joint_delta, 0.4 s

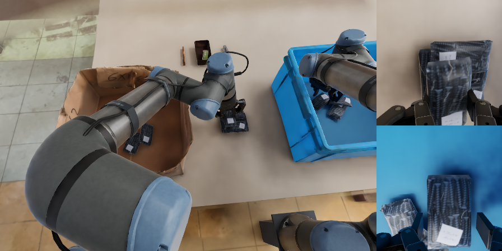R joints -97 -118 -99 -65 77 -123, 535 -608 45, -22 -20 -95, 86 42 -29, 65. L joints -120 -121 -92 -55 74 -31, 464 -158 78, -12 -26 -96, 1 -97 26, 41. Camera 119 55 835, 39 -5 -92, -9 -100 2

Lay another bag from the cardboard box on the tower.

R497492492517499497491 L500490493517500500460
